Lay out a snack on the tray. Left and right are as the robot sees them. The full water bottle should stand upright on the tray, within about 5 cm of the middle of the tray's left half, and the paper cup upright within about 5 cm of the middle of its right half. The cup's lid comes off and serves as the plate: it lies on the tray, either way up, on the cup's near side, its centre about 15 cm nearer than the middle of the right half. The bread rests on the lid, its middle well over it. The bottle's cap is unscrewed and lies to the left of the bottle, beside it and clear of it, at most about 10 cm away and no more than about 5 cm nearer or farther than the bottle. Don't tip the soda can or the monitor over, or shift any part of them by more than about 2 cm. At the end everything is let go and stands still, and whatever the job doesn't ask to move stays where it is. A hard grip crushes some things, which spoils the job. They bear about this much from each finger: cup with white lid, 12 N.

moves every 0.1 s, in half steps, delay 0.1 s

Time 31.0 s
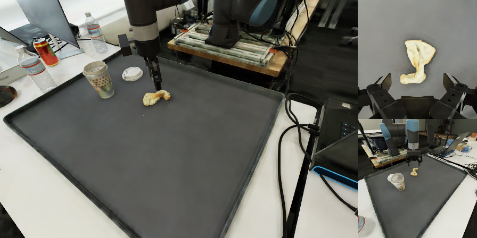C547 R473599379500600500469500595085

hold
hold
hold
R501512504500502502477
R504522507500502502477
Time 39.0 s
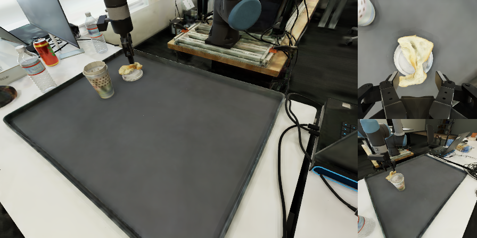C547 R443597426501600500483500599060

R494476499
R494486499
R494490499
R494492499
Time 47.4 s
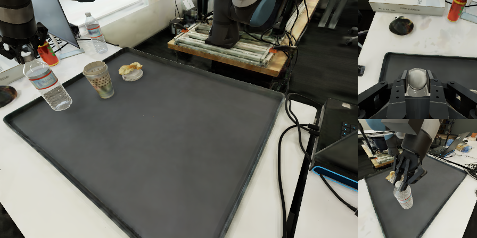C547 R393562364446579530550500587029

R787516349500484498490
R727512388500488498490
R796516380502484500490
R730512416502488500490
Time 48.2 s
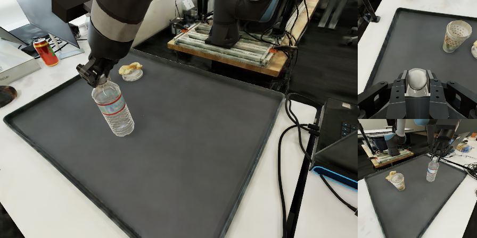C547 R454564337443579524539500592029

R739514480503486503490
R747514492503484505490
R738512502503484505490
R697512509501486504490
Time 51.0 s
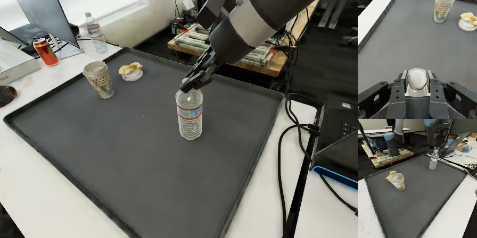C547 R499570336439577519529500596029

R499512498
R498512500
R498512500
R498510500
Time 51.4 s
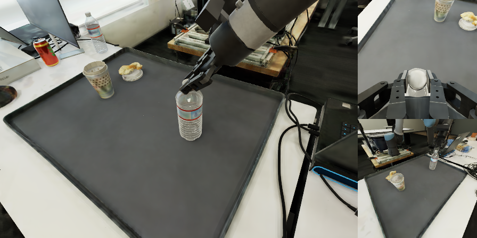C547 R499570336439577519529500596029

R498508500
R498506500
R499506498
R499506498500500500521
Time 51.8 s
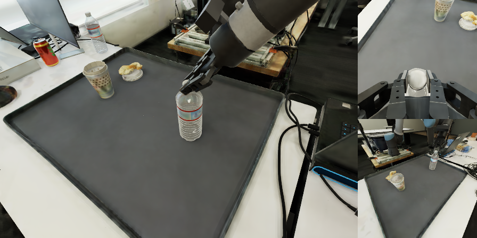C547 R499571336439577519529500596029

R499504498500500500521
R500502500500500500521
R500502500500500500521
R502502500495508488521
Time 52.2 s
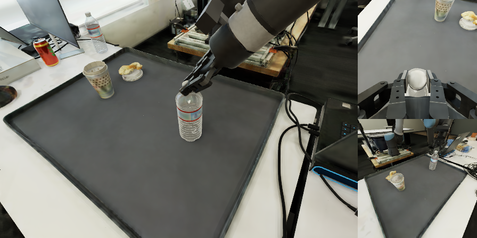C547 R499571335438577518529500596043

R502502500487514476507
R504500501482522465500
R504496499477526457500
R504492499474528453500
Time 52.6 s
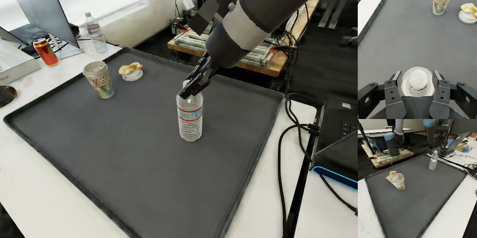C547 R499573336448583518535501594050

R505490497474530453500
R505490497473530450500
R505488497473530450500
R505488497473530450500
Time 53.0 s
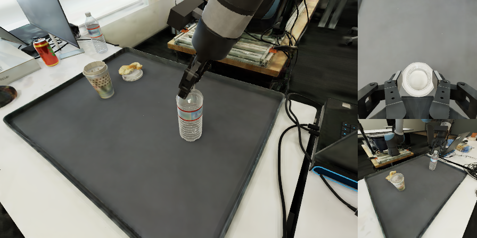C547 R500573336465592515545502589050

R505486497472530452500
R505486495472530452500
R505486495472530452500
R505488497478522464500
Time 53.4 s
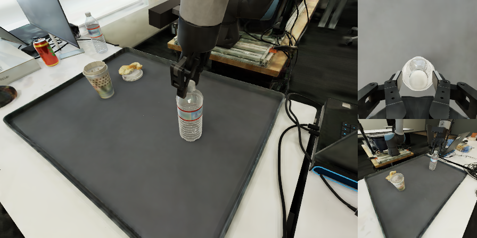C547 R500572335489599506558501582050

R504490499486516474500
R502490500491510486500
R502492500496504493500
R502492500
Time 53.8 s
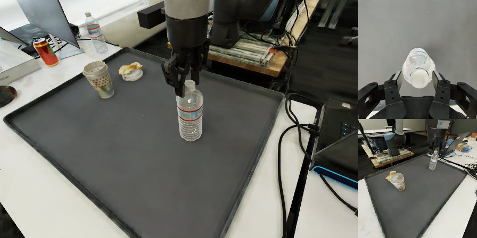C547 R500572335499600501563500578050

R501494502
R503494503
R501496502
hold
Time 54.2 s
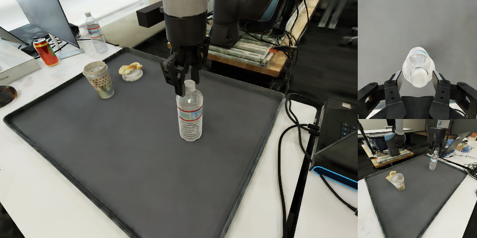C547 R501571335500600500563500578050

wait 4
R500502502
R501502502
R501502504
R501502506
R501502504
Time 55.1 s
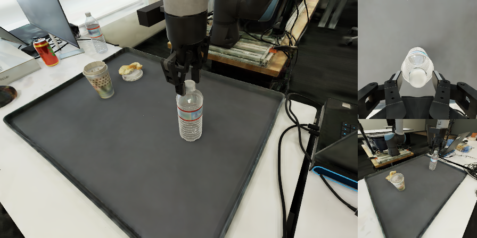C547 R501571336500600501563500578050

hold
hold
R498498500498502500460
R498498500498502500460
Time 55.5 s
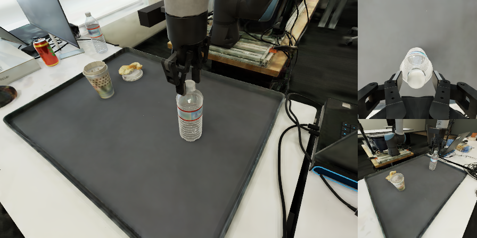C547 R501572336500600501563500578050

R498498500500502500460
hold
R500498500500500500460
R500498500500500500471
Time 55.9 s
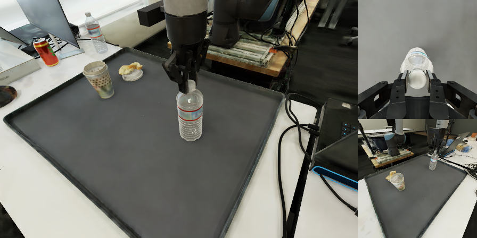C547 R501571336500600500563500577029

R500500500500500500471
R502502500500500500471
R501504502
R501506502
R501508502
R501508502
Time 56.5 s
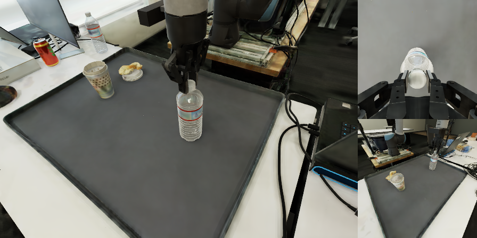C547 R501572336500600500563500577029

R501508502
R501508502
R501508504
R503508505
R503508505
R503508505
R501508502
R501508502
R503510505
R503512505
R503512505502452499490
R503512505502404499490
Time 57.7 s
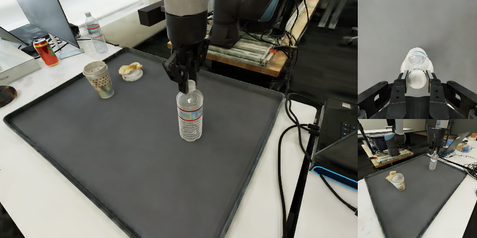C547 R501572336499600499563501578029

R503512505502358499490
R503512505502328499490
R503512505502312499490
R503512505502304499490
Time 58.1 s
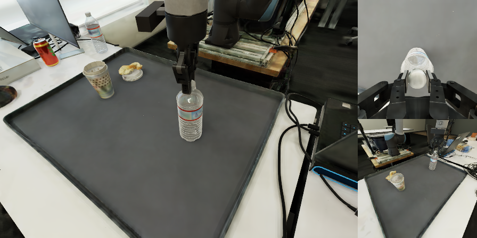C547 R501572336500600499511501599029

R503510505502326499490
R505510505502350499490
R505510505502342499490
R503510505502334500490
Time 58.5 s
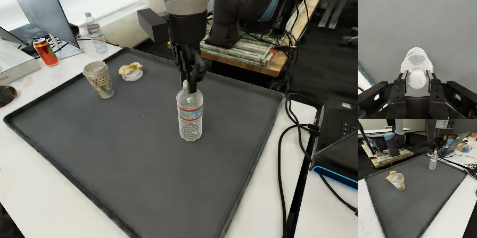C547 R501572336500600499446500584029

R503510505502320500490
R503510505502310500490
R503510505502302500490
R503510505502294500490
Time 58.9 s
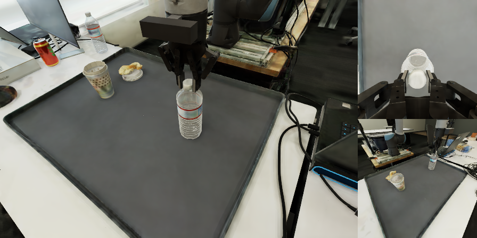C547 R501571336499600499405500531029

R501506502502318500490
R502504499502342499490
R502500499502366499490
R502496499502390499490
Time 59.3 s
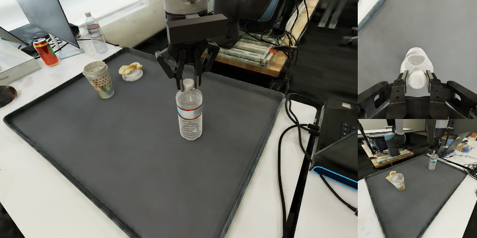C547 R501571336500600499407499464029

R502476499502424500490
R503456497502452500490
R511450490503468503490
R520448484505476505490
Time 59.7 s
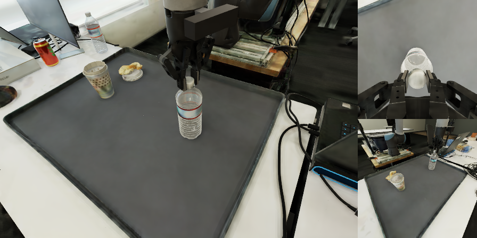C547 R501569336500600500421500439029

R542444469510472511490
R564440456515464516490
R580434443520456519490
R592432436523452522490
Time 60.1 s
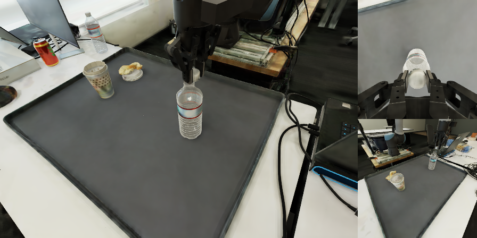C547 R506561333495600504430499429029

R572448448519462517490
R552466463514472512490
R532482479507484506490
R517494488503490503490
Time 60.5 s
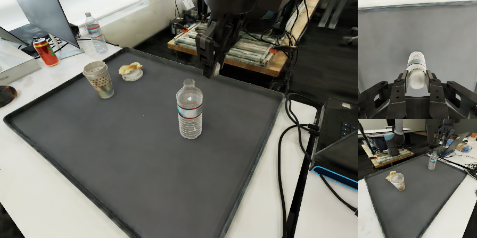C547 R514555327487599510441501419029

R508500494
R505502495
R503504497
hold
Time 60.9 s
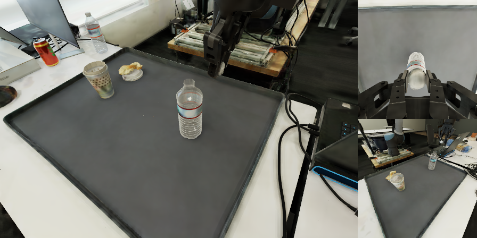C547 R515554326486599510443501418029

hold
hold
hold
hold
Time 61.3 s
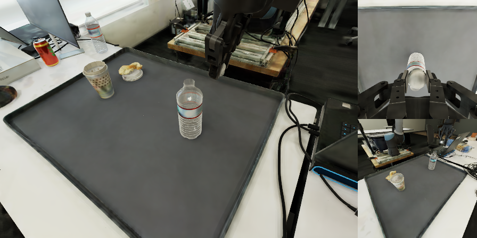C547 R515555326486598510443501418029

R499514498
R497556489
R497616479
R498682475
R504736476
R510766486500502500490
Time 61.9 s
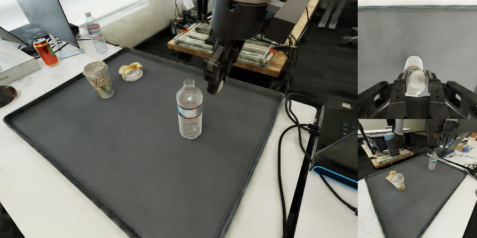C547 R515570323486599510443501418029

R512714495
R515706508
R517682516
R516650518
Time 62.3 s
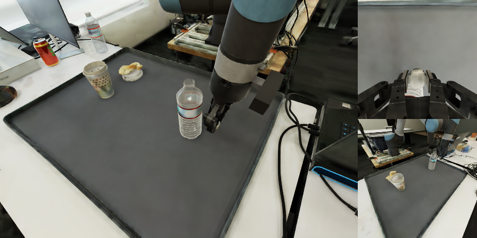C547 R516597322486599510443500418029

R515608516
R509568513
R508538508
R505520505
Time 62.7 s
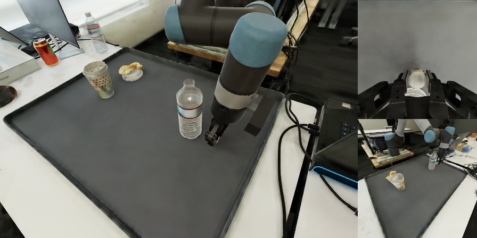C547 R517609324486599510443500418029

R503510505
R503506505
R503504503
hold
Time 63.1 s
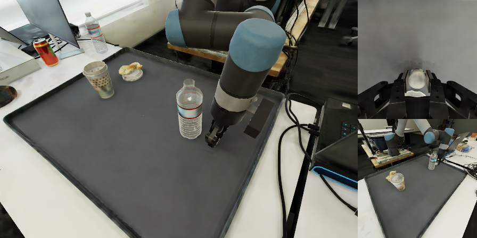C547 R517610324486599510443500418029

hold
hold
R500510500
R498522500
R498528500
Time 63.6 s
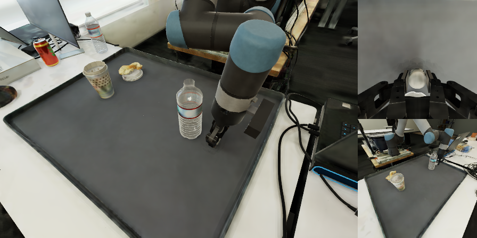C547 R518611324486599510443501418029

R498524500
R498516500
R498508500
hold
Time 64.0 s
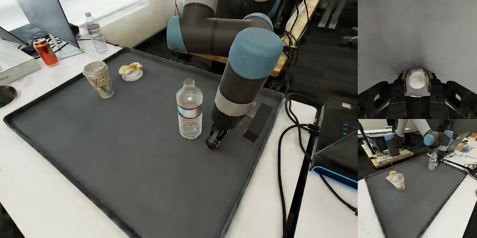C547 R518614324486599510443501418029

R498500500500500502531
R500498500500500502531
R500498500500500502531
R500498500500500500531
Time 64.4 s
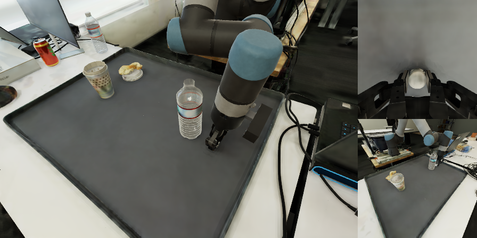C547 R518614324486598510443500418029

R507454496500500500540
R515412489500500500540
R523370483500500500527
R528340478500500500525
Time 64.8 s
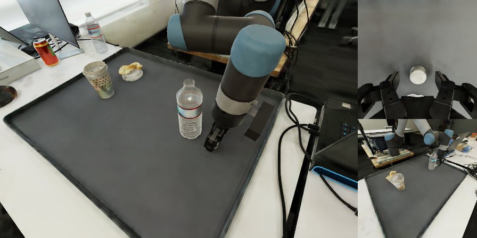C547 R518611324486598511443501418062

R530324476498500500520
R523358481498500500509
R523356481
R518394486
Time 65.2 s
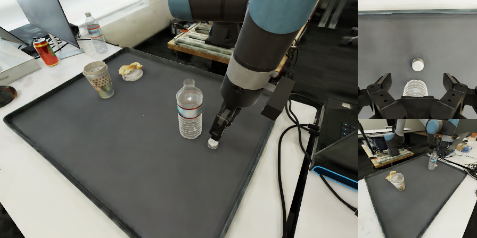C547 R521593322486598511443501418085

R513424489
R508450492
R505470495
R503482497
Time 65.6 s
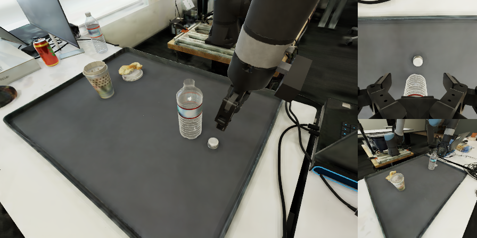C547 R523583320486598511443501418085

R500492498
hold
R498506500
R498508500
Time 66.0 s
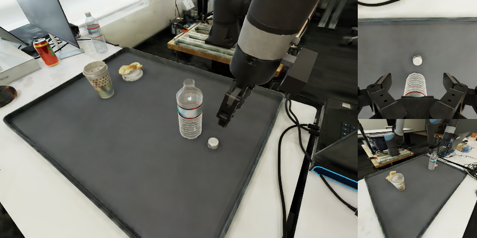C547 R524580320486599510443500418085

R498508500
R498508501
R500508502
R499508504
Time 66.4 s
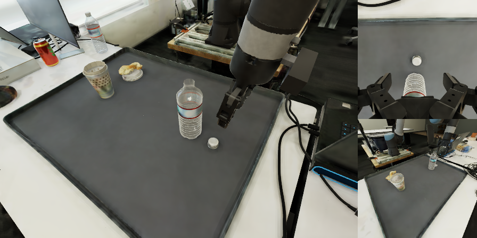C547 R523580320486599509443500418085

R499508504
R500506502
hold
hold
